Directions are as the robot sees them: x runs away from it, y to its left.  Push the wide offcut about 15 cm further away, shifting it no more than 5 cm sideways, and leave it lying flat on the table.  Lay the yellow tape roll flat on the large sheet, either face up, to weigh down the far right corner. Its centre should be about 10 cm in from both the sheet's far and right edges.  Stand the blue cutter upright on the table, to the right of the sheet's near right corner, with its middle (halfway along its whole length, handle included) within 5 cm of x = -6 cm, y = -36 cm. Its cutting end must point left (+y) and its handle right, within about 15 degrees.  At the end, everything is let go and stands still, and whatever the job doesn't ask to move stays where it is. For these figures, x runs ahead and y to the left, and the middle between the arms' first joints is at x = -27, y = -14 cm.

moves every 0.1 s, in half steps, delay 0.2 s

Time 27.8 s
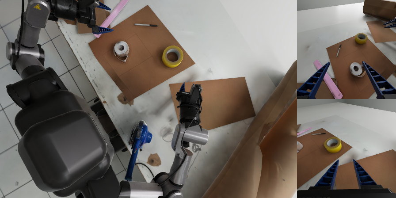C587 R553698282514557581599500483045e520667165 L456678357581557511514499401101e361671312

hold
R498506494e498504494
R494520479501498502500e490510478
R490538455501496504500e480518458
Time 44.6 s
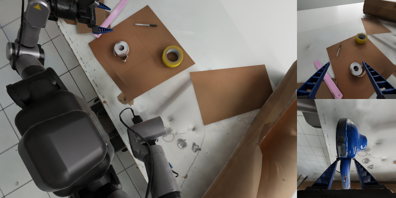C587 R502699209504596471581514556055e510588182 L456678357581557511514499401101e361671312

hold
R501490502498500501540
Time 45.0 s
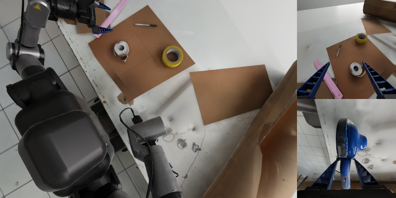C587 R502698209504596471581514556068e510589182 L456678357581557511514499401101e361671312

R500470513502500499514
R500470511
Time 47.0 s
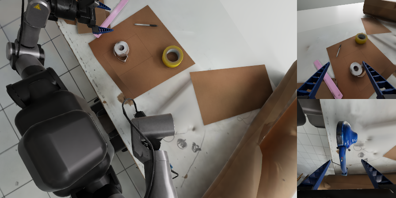C587 R506681214504596471581514556100e504583178 L456678357581557511514499401101e361671312

hold
hold
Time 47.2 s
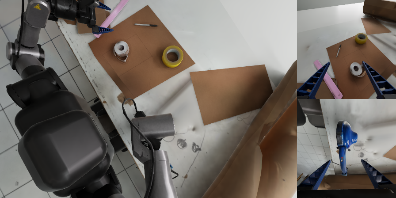C587 R506681214504596471581514556100e504583178 L456678357581557511514499401101e361671312

hold
hold
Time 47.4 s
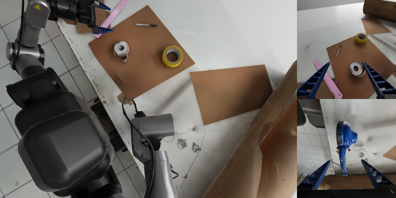C587 R506681214504596471581514556100e504583178 L456678357581557511514499401101e361671312

hold
hold
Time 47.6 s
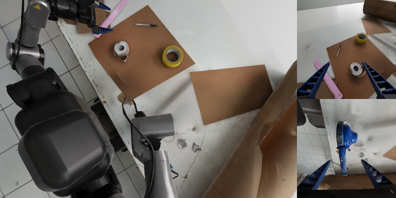C587 R506681214504596471581514556100e504583178 L456678357581557511514499401101e361671312

done
